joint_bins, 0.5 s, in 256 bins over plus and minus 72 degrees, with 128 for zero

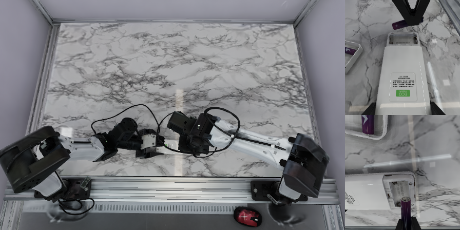R joints 63 110 79 -58 -10 70, 142 -69 52, -13 10 -99, -14 -99 -9, 9. L joints -52 105 31 35 33 23, 160 41 13, -3 -85 -53, -100 3 0, 55. Camera 20 -7 863, 30 0 -95, 1 -100 0

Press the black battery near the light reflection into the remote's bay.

128 128 127 128 129 128 10 128 128 128 128 128 128 133
